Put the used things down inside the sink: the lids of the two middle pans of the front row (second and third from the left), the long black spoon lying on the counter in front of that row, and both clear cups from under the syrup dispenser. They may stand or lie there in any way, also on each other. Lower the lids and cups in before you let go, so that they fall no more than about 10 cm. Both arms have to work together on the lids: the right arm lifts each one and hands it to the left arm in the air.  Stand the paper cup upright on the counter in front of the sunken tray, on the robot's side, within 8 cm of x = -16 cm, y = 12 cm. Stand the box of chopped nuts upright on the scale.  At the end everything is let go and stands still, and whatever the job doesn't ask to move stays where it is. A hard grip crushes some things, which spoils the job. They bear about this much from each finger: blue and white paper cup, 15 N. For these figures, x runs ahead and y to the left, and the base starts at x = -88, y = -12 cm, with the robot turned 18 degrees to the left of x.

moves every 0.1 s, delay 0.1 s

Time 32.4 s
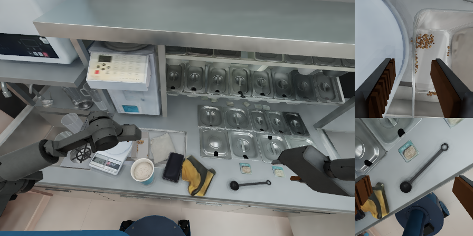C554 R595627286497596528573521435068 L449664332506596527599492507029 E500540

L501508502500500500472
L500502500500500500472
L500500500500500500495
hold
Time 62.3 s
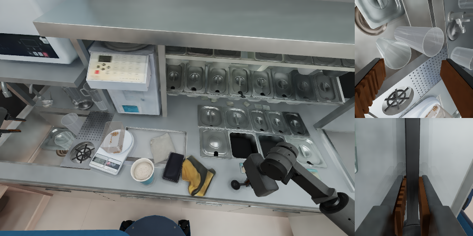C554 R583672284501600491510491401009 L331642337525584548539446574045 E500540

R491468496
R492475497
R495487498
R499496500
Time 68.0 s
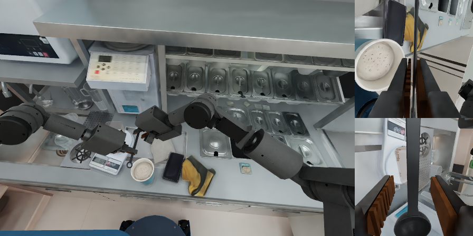C554 R466624317427568505432426505030 L466626300574567496567426495003 E500540

R538481492500500496500 L484499505500496502498
R549486485499500492500 L469498510499492504498
R555492482499500489500 L453496516499488505498
R556498480500500487500 L443496517499486506498
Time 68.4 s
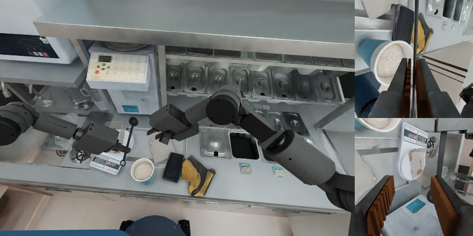C554 R483618312433574504427432506030 L457626303571570501570429501003 E500540

R555499479500500486500 L439495519499485506498
R555498479499500486500 L438496519499485507498
R545498483499501489500 L438496519498485507498
R536499487500501492500 L439496518498484506498
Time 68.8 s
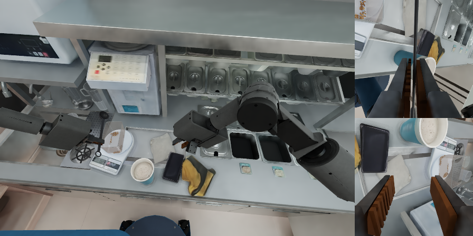C554 R505618304448586503415448506030 L431625310562577513575437519003 E500540

R519499494500500496500 L439499518498483506498
R505499499 L438501517498483506498
L439504516497483506498
L439508516496482506498
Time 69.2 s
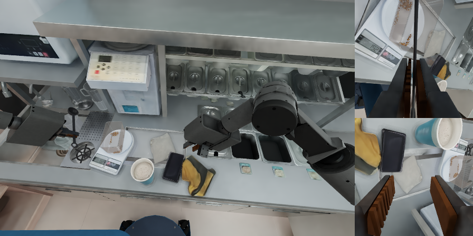C554 R513617301453588503412453507030 L405625317550583524573445539003 E500540

L439512516496481505498
L439514515496481505498
L440517514495480505498
L441520513494479504498
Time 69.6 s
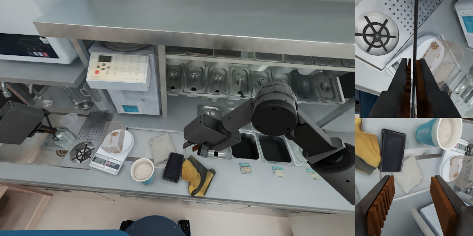C554 R513617301453588503412453507030 L379630323535588531563453562003 E500540

L441523512493479504498
L442524512493478504498
L443525511494479504498
L443526511494479504498
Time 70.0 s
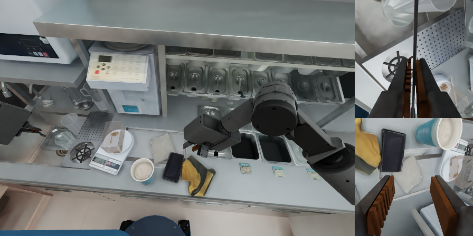C554 R513617301453588503412453507030 L354640329520593531542464583003 E500540

L448533510493480504498
L453539509493483504498
L462547506494486503498
L469554505494488503498
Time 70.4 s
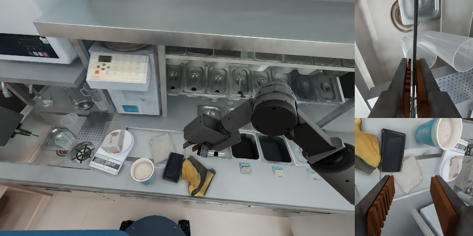C554 R513617301453588503412453507030 L332655332506597525519474595003 E500540

L480559502494492502498
L490562500495495501498
L496563499496497501498
L499563498496499501498
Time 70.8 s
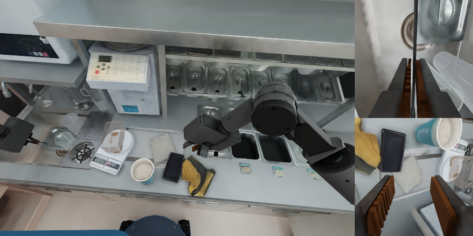C554 R513617301453588503412453507030 L325680333501598518509482598003 E500540

L500563497496499500498
L500563497496499500498
L500561498496499500498
L501558498496500500498
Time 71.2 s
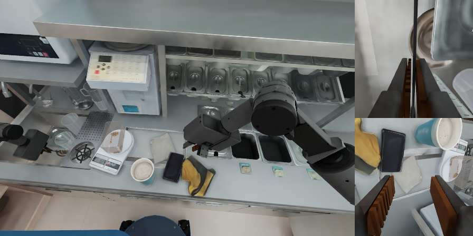C554 R513617301453588503412453507030 L324706332500599513507487599003 E500540

L502541499
L503526499
L500500500
L500500500
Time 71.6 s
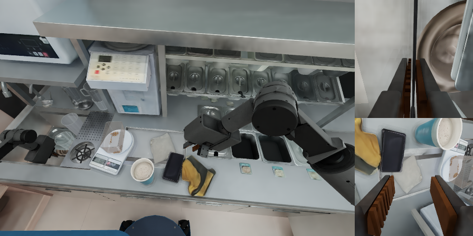C554 R513617301453588503412453507030 L324719332500600510508490599003 E500540

L497503502
L501505500
hold
hold
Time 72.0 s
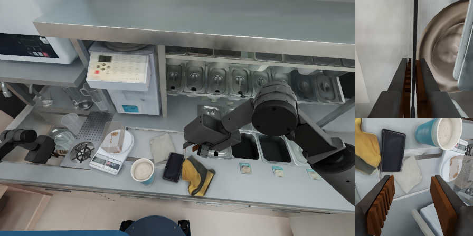C554 R513617301453588503412453507030 L324720332500600510508490599003 E500540

hold
hold
L500500500500500500540
L500500500500500500540
L500500499500500500521
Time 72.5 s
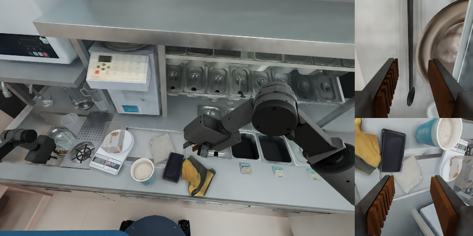C554 R513617301453588503412453507030 L324720332500600510508490599033 E500540

hold
hold
hold
hold
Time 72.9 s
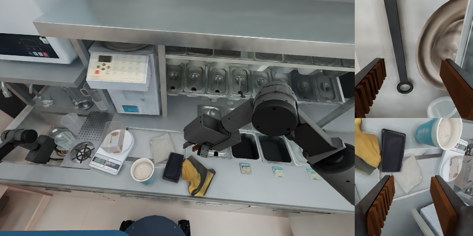C554 R513617301453588503412453507030 L324720332501600510508490599044 E500540

L500484500501500500500
L499468499503500500500
L498451498504499500500
L498441498504499500500
L498438499505500500500
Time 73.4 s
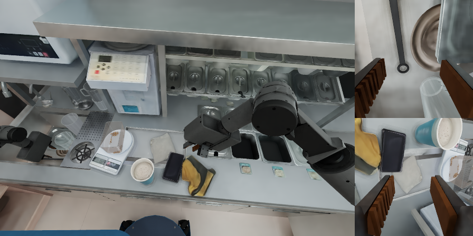C554 R513617301453588503412453507030 L325704332501599514508486599044 E500540

L498438498505500500500
L498438498505500500500
L498437498505500500500
L499448499504499500500
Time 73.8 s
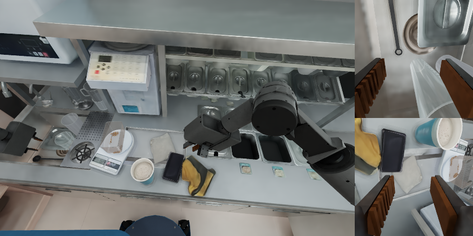C554 R513617301453588503412453507030 L324678331501598521508479597044 E500540

L499458499503499500500
L500478499
L500494500
hold
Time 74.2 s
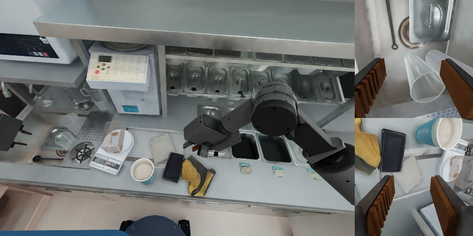C554 R513617301453588503412453507030 L324664331501597524507476597044 E500540

hold
hold
hold
hold
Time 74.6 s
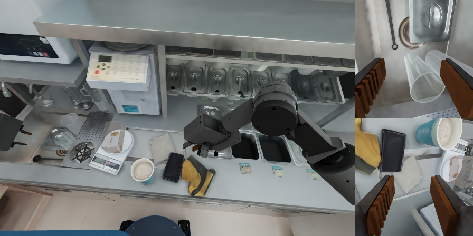C554 R513617301453588503412453507030 L324664331501597524507476597044 E500540

hold
hold
hold
hold
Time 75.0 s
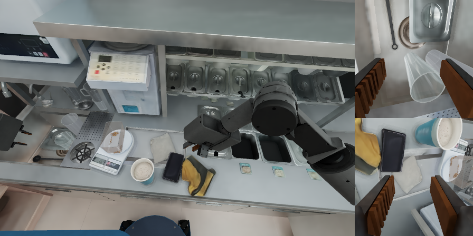C554 R513617301453588503412453507030 L324664331501597524507476597044 E500540

hold
hold
hold
hold
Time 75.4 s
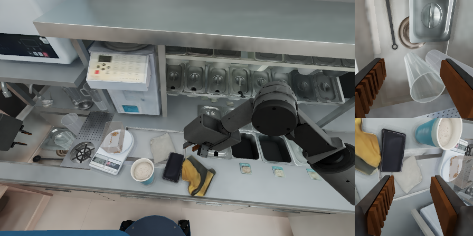C554 R513617301453588503412453507030 L324664331501597524507476597044 E500540

done
